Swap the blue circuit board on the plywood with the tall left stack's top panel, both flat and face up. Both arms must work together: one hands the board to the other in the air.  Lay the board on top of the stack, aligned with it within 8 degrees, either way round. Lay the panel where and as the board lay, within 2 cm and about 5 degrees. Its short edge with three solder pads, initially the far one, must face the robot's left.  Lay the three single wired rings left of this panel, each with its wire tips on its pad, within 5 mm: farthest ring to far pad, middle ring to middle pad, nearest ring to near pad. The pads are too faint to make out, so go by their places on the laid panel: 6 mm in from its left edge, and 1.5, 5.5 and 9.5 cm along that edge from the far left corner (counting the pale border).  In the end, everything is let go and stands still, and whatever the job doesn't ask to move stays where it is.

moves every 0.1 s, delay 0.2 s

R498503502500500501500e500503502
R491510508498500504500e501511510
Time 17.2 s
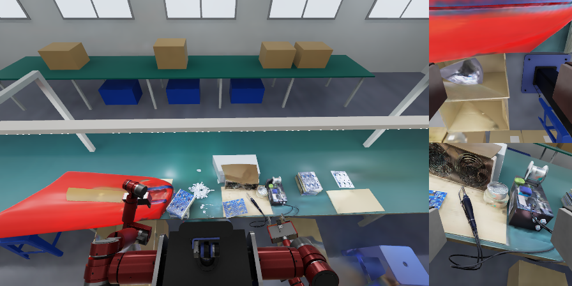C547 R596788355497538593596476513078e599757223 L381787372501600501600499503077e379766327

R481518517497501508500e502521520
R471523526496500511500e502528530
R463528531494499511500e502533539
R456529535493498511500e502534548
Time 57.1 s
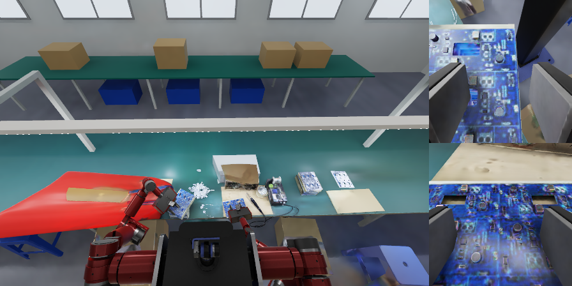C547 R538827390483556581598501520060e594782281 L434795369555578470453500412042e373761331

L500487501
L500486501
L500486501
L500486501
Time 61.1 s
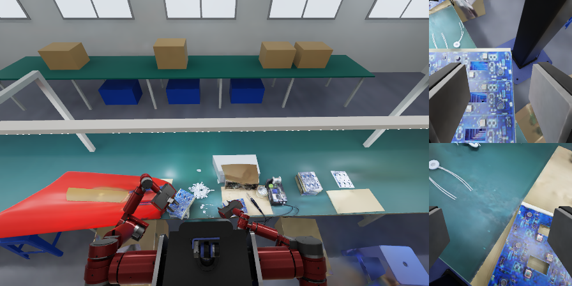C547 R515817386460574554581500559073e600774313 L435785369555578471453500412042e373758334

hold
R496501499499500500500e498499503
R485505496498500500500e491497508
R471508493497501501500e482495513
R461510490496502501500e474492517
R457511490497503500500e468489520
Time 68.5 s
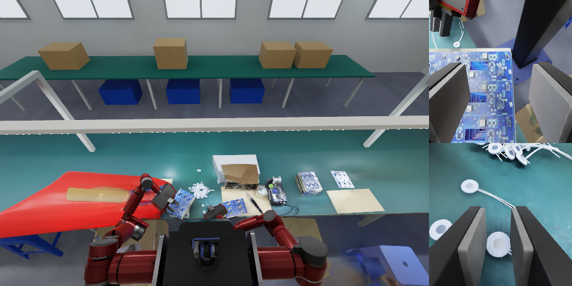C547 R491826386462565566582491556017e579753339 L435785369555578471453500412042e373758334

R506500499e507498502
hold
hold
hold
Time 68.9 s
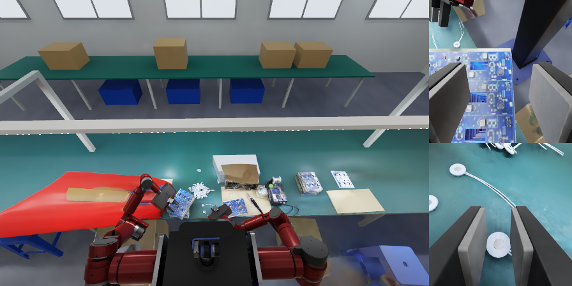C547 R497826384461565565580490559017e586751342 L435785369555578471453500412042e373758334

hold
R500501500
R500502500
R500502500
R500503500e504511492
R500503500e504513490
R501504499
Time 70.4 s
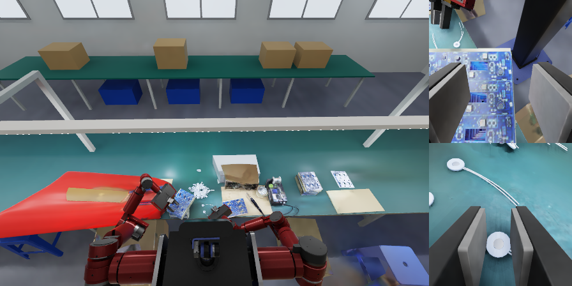C547 R497828385461565565580490559017e588756338 L435785369555578471453500412042e373758334

hold
hold
R500500500500500500524
R500500500500500500524
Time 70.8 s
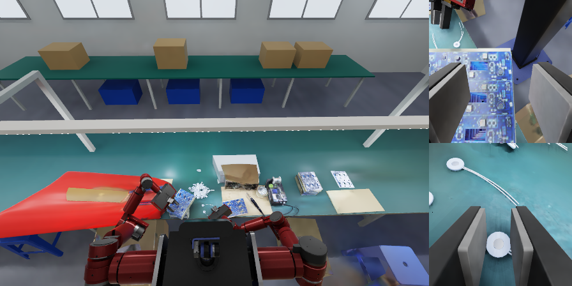C547 R497828385461565565580490559017e588756338 L435785369555578471453500412042e373758334

R500500500500500500508
hold
hold
hold
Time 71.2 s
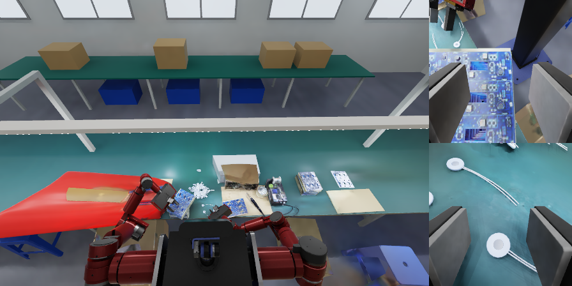C547 R497828385461565565580490559041e588756338 L435785369555578471453500412042e373758334

R500494500
R500488500
R500486501
R500488501
R500493501e503503497
R499498500e502505496
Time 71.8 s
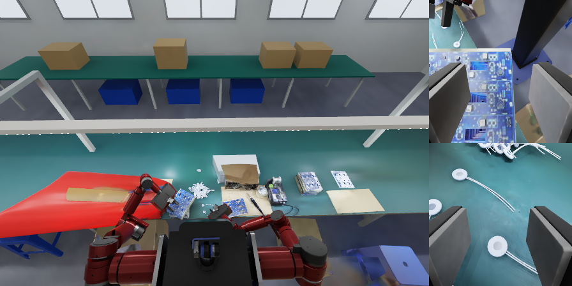C547 R497823384461565565580490559041e589755339 L435785369555578471453500412042e373758334

hold
hold
hold
R495501501500501500500e494502498
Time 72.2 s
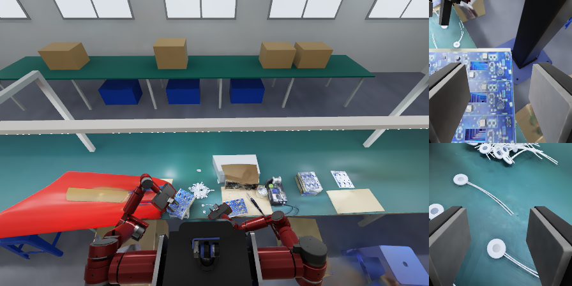C547 R497822385461565565580490559041e587756337 L435785369555578471453500412042e373758334

R483502503499504501500e480507492
R469503503497507503500e464512484
R462505498495509504500e455514477
R463507492493510503500e453512473
R470507489493509503500e460508474
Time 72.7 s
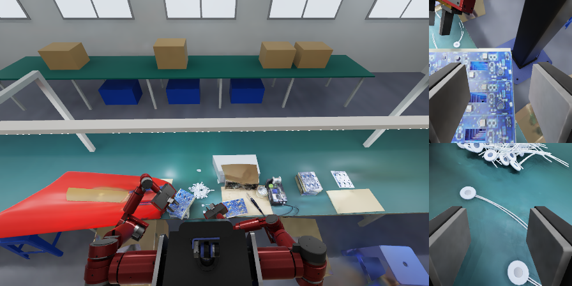C547 R489823387465566566585493552041e579759333 L435785369555578471453500412042e373758334

R481505490495505502500e475504483
R492502494497502501500e491501493
R498500498
hold
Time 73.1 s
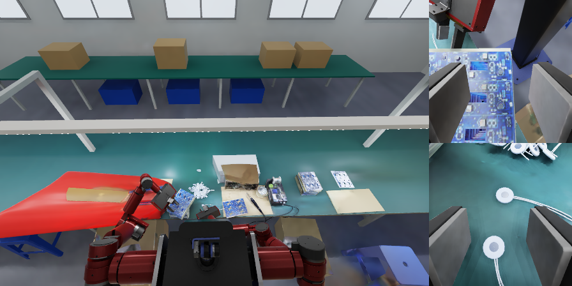C547 R479826383470571564591500542041e565762324 L435785369555578471453500412042e373758334

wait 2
R500501500500500500495
R500502500500500500495
R500502499500500500495
R500502499500500500495
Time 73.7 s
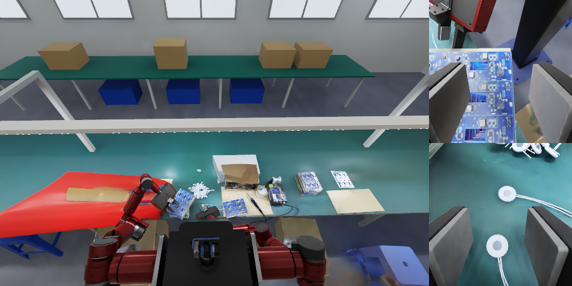C547 R479826383470571564591500542038e565762324 L435785369555578471453500412042e373758334

R500503499500500500495
R500503500500500500495
R500502500
R499502499
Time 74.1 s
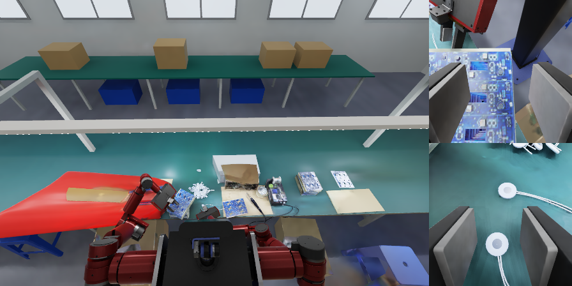C547 R479827383470571564591500542030e565762324 L435785369555578471453500412042e373758334

R499502499
R500502499
R500503500
R500502500
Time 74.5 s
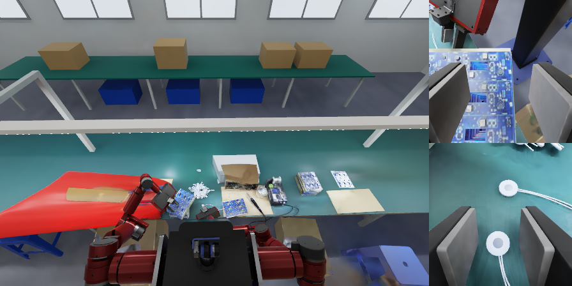C547 R479828383470571564591500542030e564762323 L435785369555578471453500412042e373758334

hold
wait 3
R500500500501499500495
R500500500501499500495
R501501500500500500495
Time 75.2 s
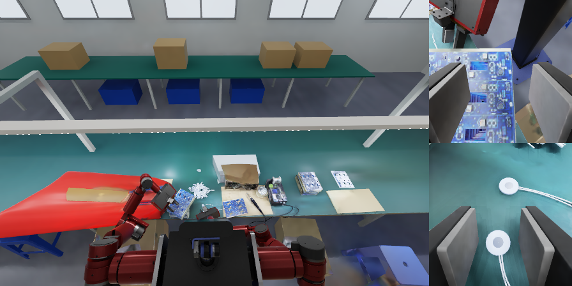C547 R478828383470570564590500543027e564762323 L435785369555578471453500412042e373758334

R500500500500500500495
R500500500500500500495
R500500500500500500495
R500500500500500500495
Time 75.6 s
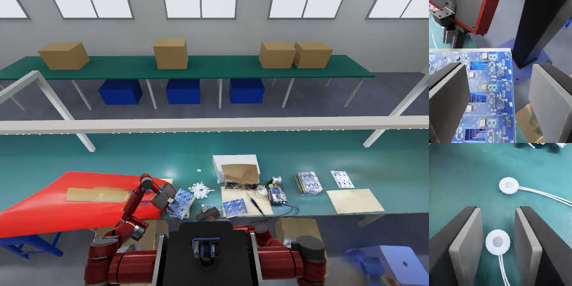C547 R479829382470571564591500543020e564762323 L435785369555578471453500412042e373758334

R500500500500500500495
R500500500500500500495
R500500500500500500495
R500500500500500500495
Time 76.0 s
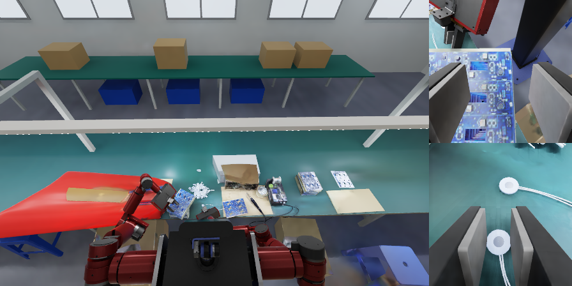C547 R479829383470571564590500543017e564762323 L435785369555578471453500412042e373758334

R500494500500500500509
R500488500
R500486501
R500488501
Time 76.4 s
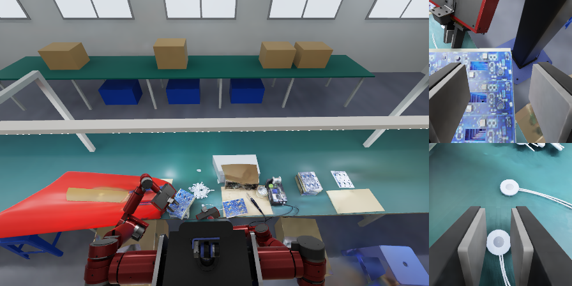C547 R479827382470571564591500543017e565762324 L435785369555578471453500412042e373758334

R500494500
hold
hold
hold
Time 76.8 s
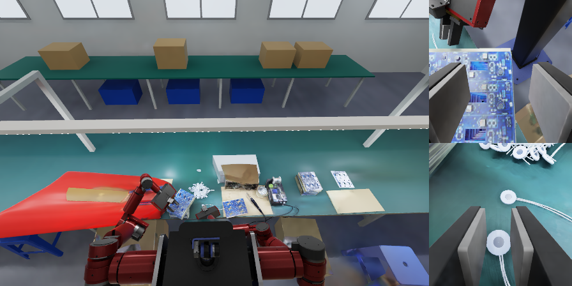C547 R479823382470571564590500543017e566762325 L435785369555578471453500412042e373758334

R503502501500497499500e506499504
R512506502500488496500e524497515
R525509501500478494500e545493526
R538508498499475493500e559487529
R545505494498476493500e561482526
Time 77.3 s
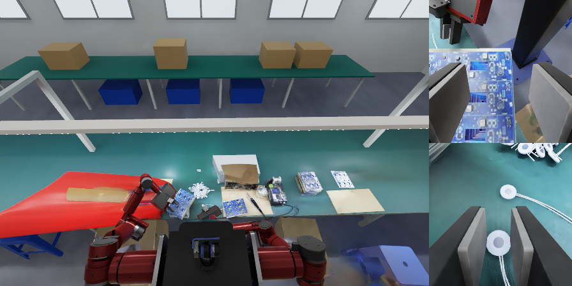C547 R482826381461572557580497560017e576759331 L435785369555578471453500412042e373758334

R540500491498480496500e553481519
R528498494499489498500e535486510
R513499500500497499500e513494504
R503500501
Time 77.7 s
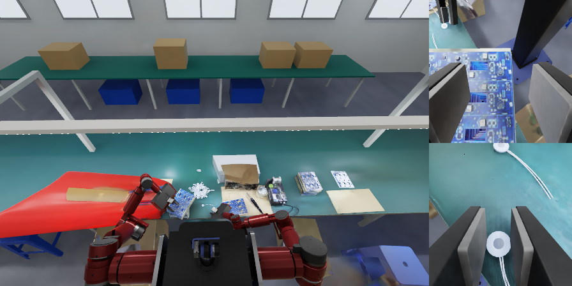C547 R498826377451577541559494581017e595754339 L435785369555578471453500412042e373758334

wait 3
R500501500
R500502500
R500502500
R499503500
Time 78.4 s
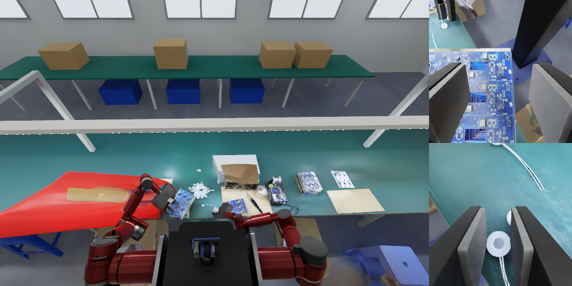C547 R498827378451577542558493581017e598753340 L435785369555578471453500412042e373758334

R499503500e499508493
R500502499e500509492
R499503498
R499503500
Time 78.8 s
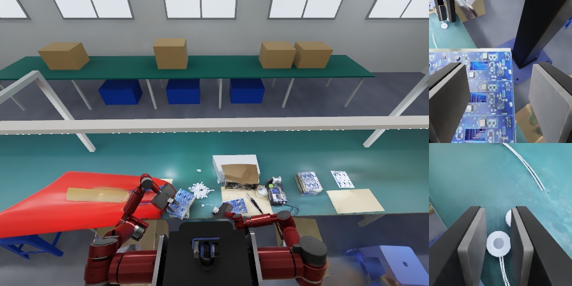C547 R498827378451577542558493581017e597755338 L435785369555578471453500412042e373758334

hold
hold
hold
hold
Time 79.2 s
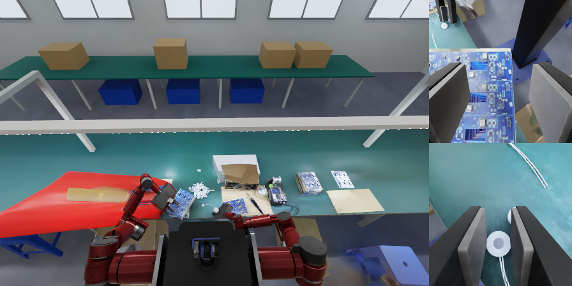C547 R498828378451577541559494581017e597756338 L435785369555578471453500412042e373758334

hold
R500500500500500500523
R500500500500500500523
R500500500500500500508
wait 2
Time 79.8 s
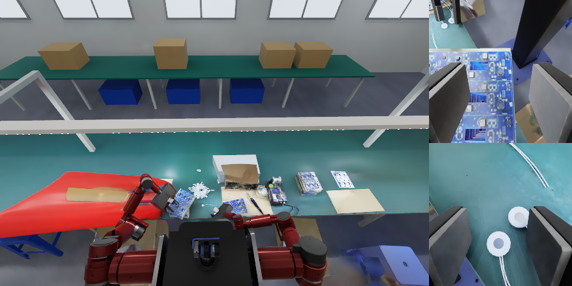C547 R498828378451577541559494581040e597755338 L435785369555578471453500412042e373758334

hold
R500494500
R500488500
R500486501
R500488501
R501493501
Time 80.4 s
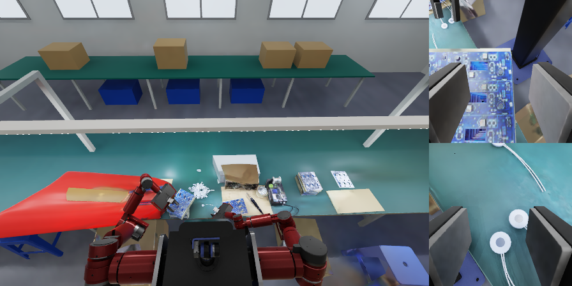C547 R498824377451577541558494581040e598754338 L435785369555578471453500412042e373758334

R501498501e501504497
Re500505496
hold
hold
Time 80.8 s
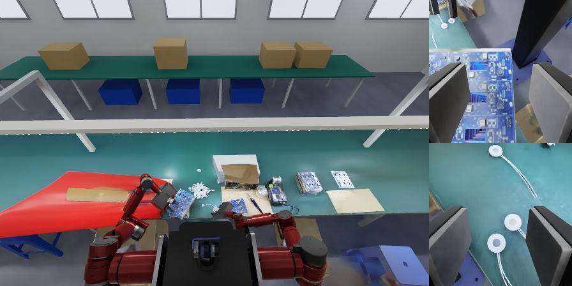C547 R498823378451577541558493581040e598754339 L435785369555578471453500412042e373758334

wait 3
R497500502e497501500
R491501507e491503499
R483502512501501502500e484505497
R477502517502501503500e478506496
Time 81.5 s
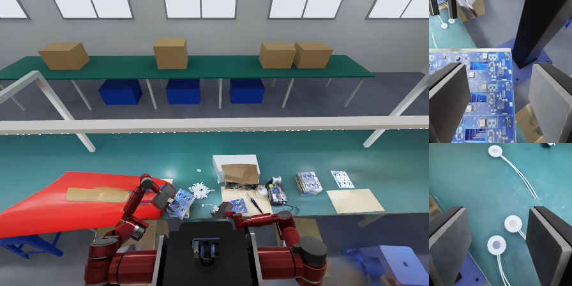C547 R497823379451577542558493581040e596755338 L435785369555578471453500412042e373758334

R474503519501501503500e472507494
R472502519500502504500e469508491
R472502518500503504500e467507490
R474503515500503504500e467505489
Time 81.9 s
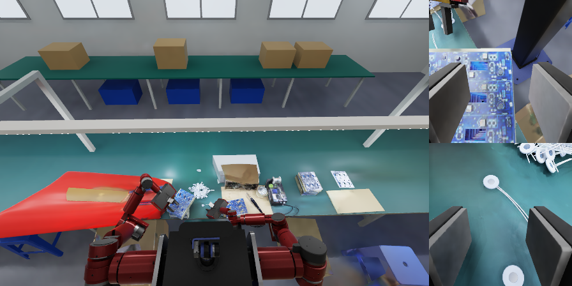C547 R486824388448573544561495579040e585757335 L435785369555578471453500412042e373758334

R477503511499503503500e470504489
R482504508499503503500e474503489
R486503505499502503500e481502491
R493502502e489501495
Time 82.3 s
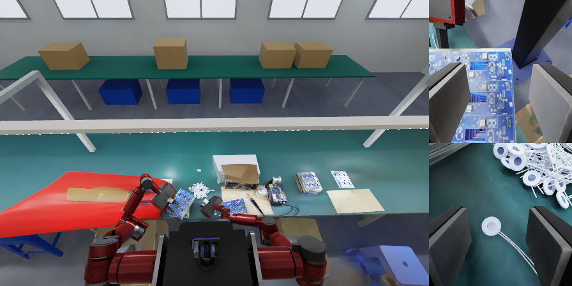C547 R476825394447571546565499576040e574759331 L435785369555578471453500412042e373758334

R497500500e496500498
hold
hold
hold
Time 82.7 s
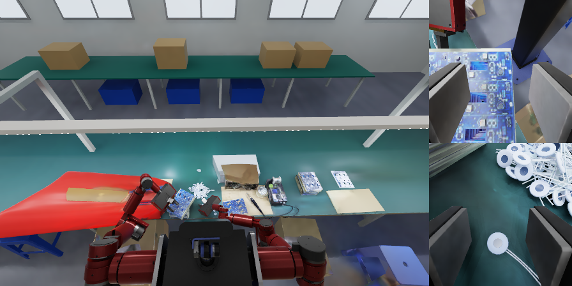C547 R475826394447571546565500576040e570760329 L435785369555578471453500412042e373758334

hold
R500502500500500500495
R500503500500500500495
R499502499500500500495
R499502499500500500495
R500503500500500500495
R500502500500500500495
